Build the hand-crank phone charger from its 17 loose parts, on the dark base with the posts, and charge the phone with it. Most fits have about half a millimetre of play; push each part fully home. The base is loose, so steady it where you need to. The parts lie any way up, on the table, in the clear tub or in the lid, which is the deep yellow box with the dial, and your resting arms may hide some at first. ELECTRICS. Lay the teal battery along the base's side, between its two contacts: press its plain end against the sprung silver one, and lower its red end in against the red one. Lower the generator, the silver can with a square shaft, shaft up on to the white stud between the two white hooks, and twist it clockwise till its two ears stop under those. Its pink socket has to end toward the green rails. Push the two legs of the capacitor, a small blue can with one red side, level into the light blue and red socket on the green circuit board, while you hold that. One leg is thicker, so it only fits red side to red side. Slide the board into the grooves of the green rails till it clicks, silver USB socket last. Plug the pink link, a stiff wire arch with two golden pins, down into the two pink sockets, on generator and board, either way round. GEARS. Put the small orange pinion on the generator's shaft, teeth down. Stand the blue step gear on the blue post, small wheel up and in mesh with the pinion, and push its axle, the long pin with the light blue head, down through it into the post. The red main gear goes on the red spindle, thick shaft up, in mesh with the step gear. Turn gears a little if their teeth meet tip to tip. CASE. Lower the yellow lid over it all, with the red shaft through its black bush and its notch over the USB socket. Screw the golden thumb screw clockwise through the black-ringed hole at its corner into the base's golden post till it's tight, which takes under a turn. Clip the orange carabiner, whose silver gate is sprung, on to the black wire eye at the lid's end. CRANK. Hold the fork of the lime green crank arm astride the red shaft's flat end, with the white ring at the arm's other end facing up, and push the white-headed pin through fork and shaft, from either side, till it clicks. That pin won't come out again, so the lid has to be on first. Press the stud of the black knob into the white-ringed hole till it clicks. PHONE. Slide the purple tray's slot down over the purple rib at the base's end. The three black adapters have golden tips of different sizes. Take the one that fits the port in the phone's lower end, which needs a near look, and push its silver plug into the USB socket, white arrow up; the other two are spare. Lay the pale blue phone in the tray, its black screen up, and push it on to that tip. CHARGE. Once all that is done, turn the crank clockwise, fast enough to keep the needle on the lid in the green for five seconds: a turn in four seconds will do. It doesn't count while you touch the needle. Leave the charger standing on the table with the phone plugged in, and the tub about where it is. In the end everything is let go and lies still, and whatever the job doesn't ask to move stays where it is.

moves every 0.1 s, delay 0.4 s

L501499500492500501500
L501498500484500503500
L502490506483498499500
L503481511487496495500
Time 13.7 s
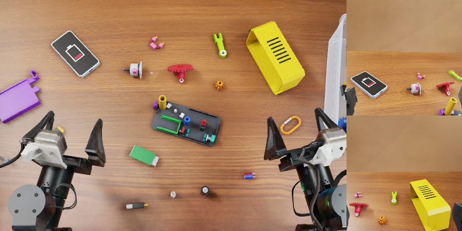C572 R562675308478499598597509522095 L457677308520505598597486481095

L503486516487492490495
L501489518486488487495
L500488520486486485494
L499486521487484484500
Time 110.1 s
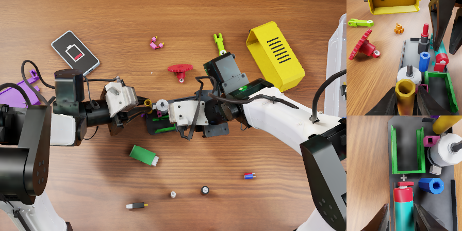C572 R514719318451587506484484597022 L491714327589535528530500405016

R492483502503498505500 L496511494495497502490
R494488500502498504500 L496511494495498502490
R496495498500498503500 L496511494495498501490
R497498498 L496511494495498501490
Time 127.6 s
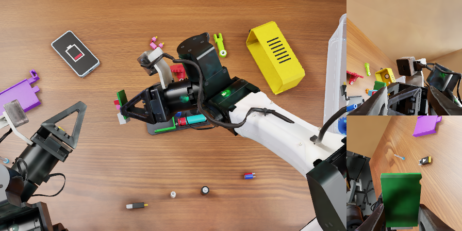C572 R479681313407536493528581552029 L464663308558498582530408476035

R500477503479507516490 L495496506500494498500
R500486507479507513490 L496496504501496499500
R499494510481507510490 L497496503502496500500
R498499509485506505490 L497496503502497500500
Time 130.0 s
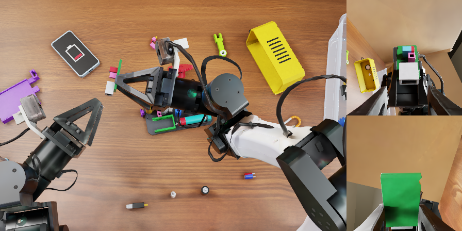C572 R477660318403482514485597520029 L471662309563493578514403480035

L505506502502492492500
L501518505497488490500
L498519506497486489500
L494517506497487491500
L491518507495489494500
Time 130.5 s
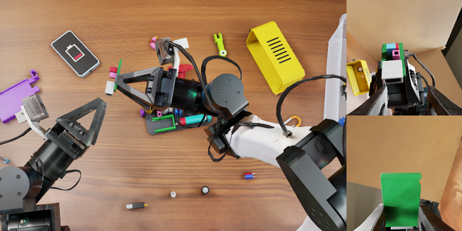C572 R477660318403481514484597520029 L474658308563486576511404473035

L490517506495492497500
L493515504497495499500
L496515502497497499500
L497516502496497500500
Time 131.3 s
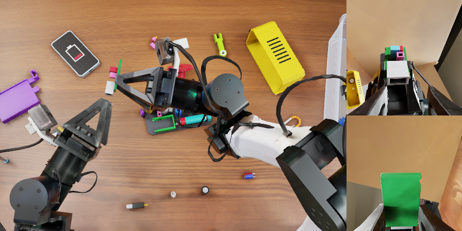C572 R477660318403481514484597520029 L475660309552479583504404473035

L501503500
hold
hold
L502497503
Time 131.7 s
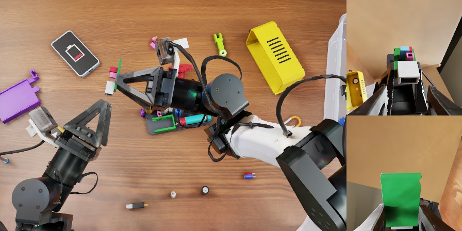C572 R477660318403481514484597520029 L474662309550481584504403475035

L503491506501500500500
L503489508
L503483508505500500500
L503482507506499500500
L504485507505499500500
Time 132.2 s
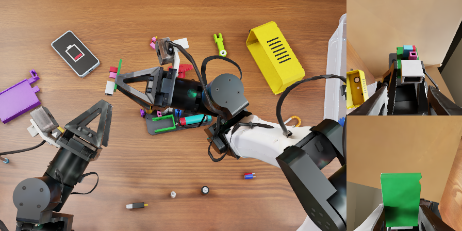C572 R477660318403481514484597520029 L475664310551483584504403478035

L503486506504499500500
L501485505505499500500
L500482504506499500500
L500482503506499500500
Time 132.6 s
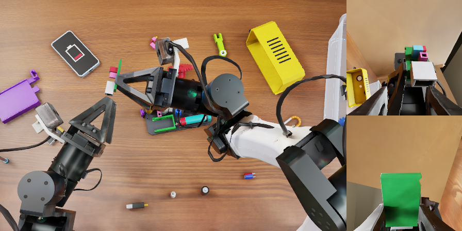C572 R477660318403481514484597520029 L476665311551484584504402480035

L500482502506499500500
L500482502506499500500
L500482502506500500500
L500485502505500501500
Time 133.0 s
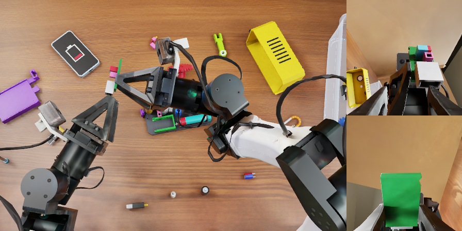C572 R477660318403481514484597520029 L477666312551485585504402480035

L500488501504500501500
R499501498 L500492500
R499501498 L499493500
R499501498 L499493500
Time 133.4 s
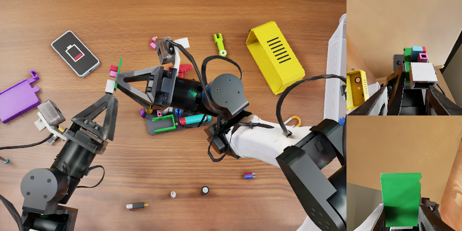C572 R477660319403481515484597520029 L477664313551483585503402478035

R499501498 L500494500
R499501498 L500494500
R499501498 L500495501
R499502498 L500496500
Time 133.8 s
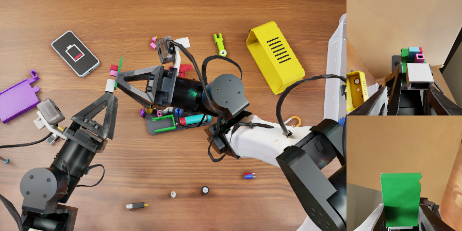C572 R478659319403481516484597520029 L477663313551483584504403477035

R499502497 L500497500
R499502497 L500498500
R499502497 L500498500
R499502497 L500498500500500500465
R499502496 L500498500500500500465
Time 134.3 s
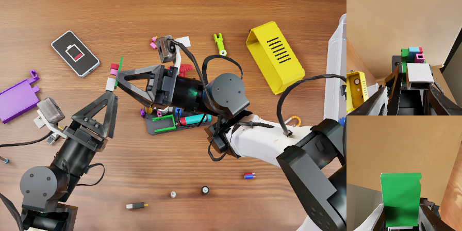C572 R478659319403480516484597521029 L477663313551483584505403477035

R498502495 L500505500498500500488
R498505495 L500503499
R498505495 L500503499
R498505495 L500503499
R498505495 L500503499
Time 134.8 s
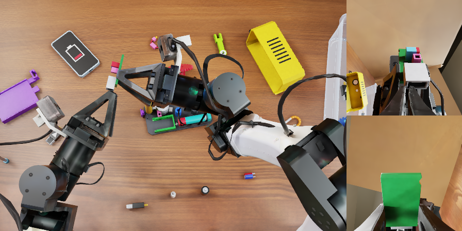C572 R478659320403480516483596521029 L477662314551482584505403477001

R498505495 L500503499
R498505495 L499503499
R498505495 L499503499
R498505495 L500503499
R498504495 L500503499
R498504495 L500503500
R498504495 L500503500
R498504495 L500503500500500500537
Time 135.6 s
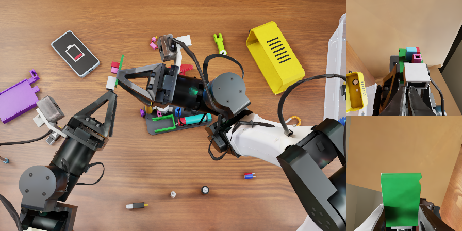C572 R478659320403480516483596521029 L477662313551482584505403477001

R498504496 L500503500500500500537
R499503496 L500506500498500500520
R499504497
R499504498
R499504498
R499504498
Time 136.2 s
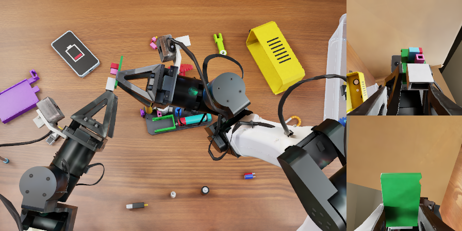C572 R478659319403480515483596521029 L477662313551482584505403477036

R499504498
R499504498
R499504498
R499505498
R499504498
R499504498
R499504498
R499504498 L495502493498500501500
R499504498 L490505486496500501500
R500503500 L488504480496500502500
R503502506500503500490 L489505479496501502500
R504500509500505501490 L491500479498502502500
R504496509500505501490 L494497481498503501500
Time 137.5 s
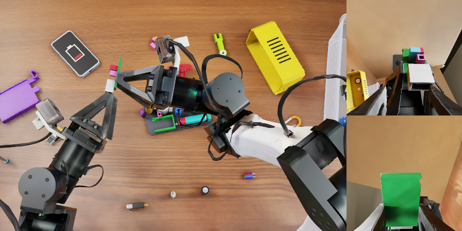C572 R477659318403481513484597520029 L476663312551484585505402479037

R504495509500505502490 L497493483499503501500
R503495508500504502490 L500495488499504501500
R502495505500503502490 L502500494498504501500
R502495504 L503504498497503500500
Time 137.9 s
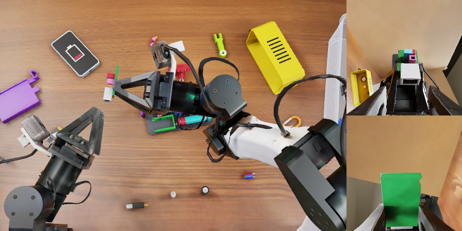C572 R476661316402483510485597519029 L470663305548487587507402481037

R501496503 L506508503496503500500
R501497502 L506508507496502500500
R501497501 L506511510495501500500
R501498501 L504514512493500500500
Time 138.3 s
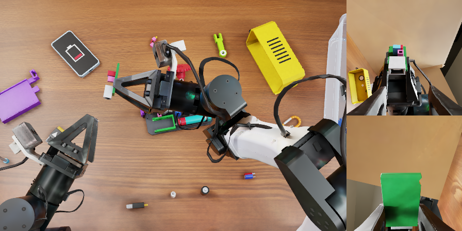C572 R477661317402482512485597520029 L469660301549485586508403479037

L503515512494499500500
L502515512494498500500
L502516511494498501500
L500518510494498501500
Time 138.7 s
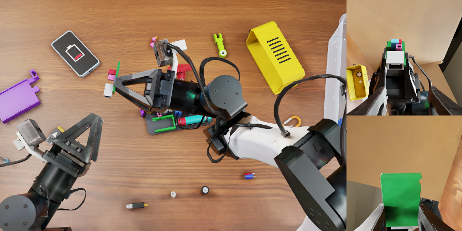C572 R477661317403482513484597520029 L471660302552485584507403479037

L499516508495498501500
L499516506495498502500
L500517505494499502500
L500517505494499502500
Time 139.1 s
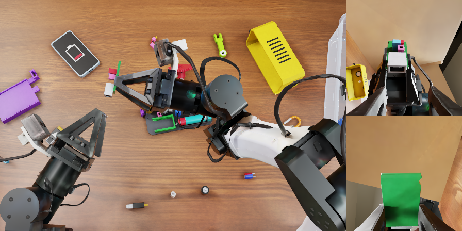C572 R477660317403481513484597519029 L472660304552486584506402480037

L500517505494499502500
L500515504495499501500
L500512502497499501500
L500509501
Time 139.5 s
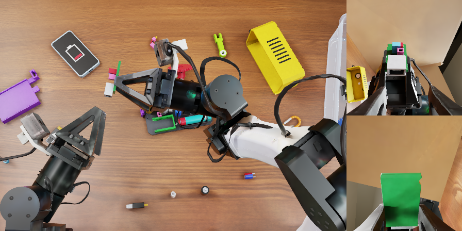C572 R477660317403481513484597519029 L472660305552485584506402480037

L500506501
hold
hold
hold
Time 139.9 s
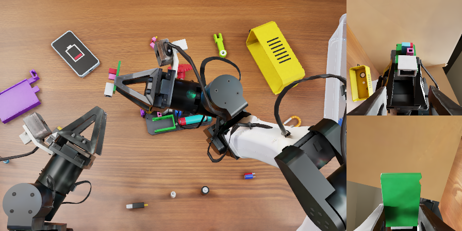C572 R477660317403481513484597519029 L472663306551489585507402483037

hold
hold
hold
hold
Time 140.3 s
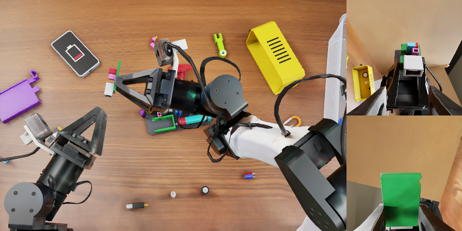C572 R477660317403481513484597519029 L472664306551490586508402484037

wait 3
L501498503502501500500
L502498505503502499500
L503500507502503500500
L503502507502503499500
L504501506503503499500
L504503504501503500500
L503503502
L502500499
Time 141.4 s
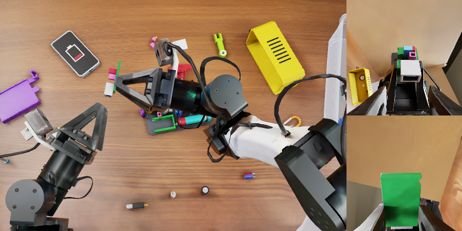C572 R477660317403481513484597519029 L473663308551486585507402479037

L502497498
L502497498
L501497498
L501497499
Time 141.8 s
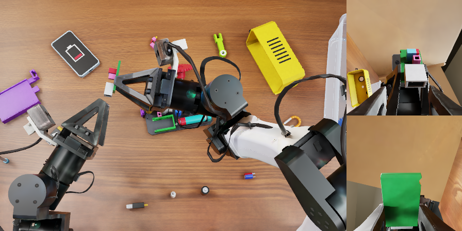C572 R477660318403481513484597520029 L473664310552485584507403478037

L501497499
L501498499
hold
hold
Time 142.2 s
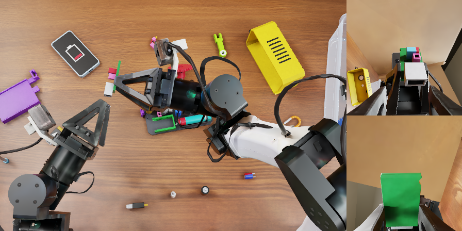C572 R477660318403481513484597520029 L473664310553485583507403478037

hold
hold
hold
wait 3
L501494503501500499500
